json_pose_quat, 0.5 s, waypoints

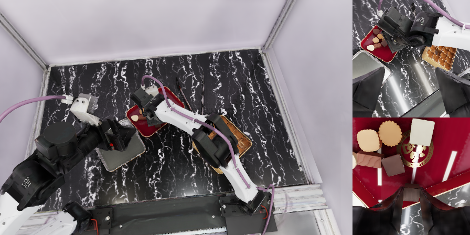R 374 16 32, 39 5 -92, 17 -99 2, 29. L 234 105 331, 74 -54 -40, -41 -83 37, 87. Camera -19 -45 915, 41 -3 -91, -9 -100 -1
{"right": {"position": [0.374, 0.016, 0.032], "rotation": [0.007, -0.976, -0.085, -0.201], "gripper": 0.029}, "left": {"position": [0.234, 0.105, 0.331], "rotation": [0.275, 0.832, -0.089, 0.474], "gripper": 0.087}}

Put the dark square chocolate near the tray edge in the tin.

{"right": {"position": [0.325, -0.126, 0.128], "rotation": [0.048, -0.947, -0.244, -0.205], "gripper": 0.014}}
